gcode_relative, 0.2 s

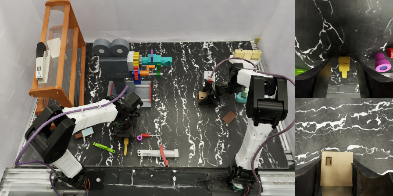R 369 -213 30, 9 86 -50, 99 -10 0, 42. L 175 127 16, 9 -1 -100, -2 -100 1, 41. Camera -172 -4 921, 52 4 -85, 2 -100 -4

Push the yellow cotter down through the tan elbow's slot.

T1 G91 G1 X0.0 Y0.0 Z0.0 A0.0 B0.0 C0.0 S0.0
T2 G91 G1 X0.0 Y0.0 Z0.0 A0.0 B0.0 C0.0 S41.9
